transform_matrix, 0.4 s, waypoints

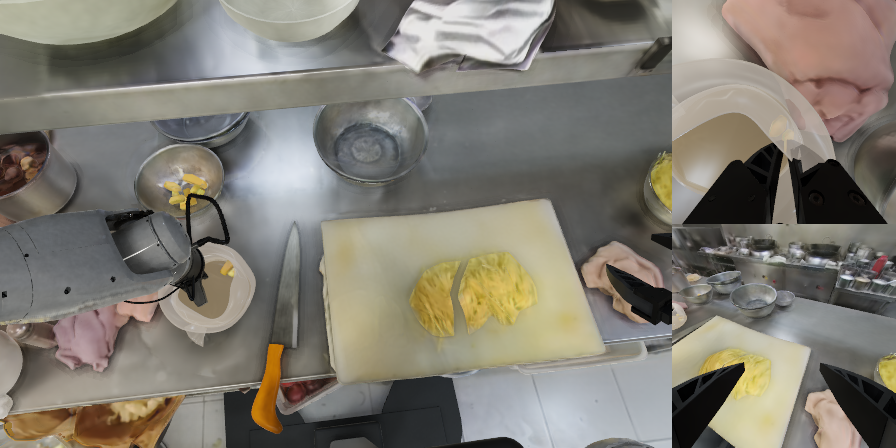R 259 -411 227, 75 32 -58, 40 -92 1, 89. L 393 260 18, 24 3 -97, 89 39 23, 11. Camera 110 29 773, 42 -5 -91, -12 -99 0
right matrix: 0.531 0.396 0.750 0.259 0.234 -0.918 0.319 -0.411 0.815 0.006 -0.580 0.227; gripper: 0.089
left matrix: -0.386 0.892 0.237 0.393 0.920 0.392 0.025 0.260 -0.070 0.228 -0.971 0.018; gripper: 0.011

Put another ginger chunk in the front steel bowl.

left matrix: -0.546 0.797 0.256 0.388 0.826 0.564 0.005 0.263 -0.141 0.214 -0.967 0.102; gripper: 0.000
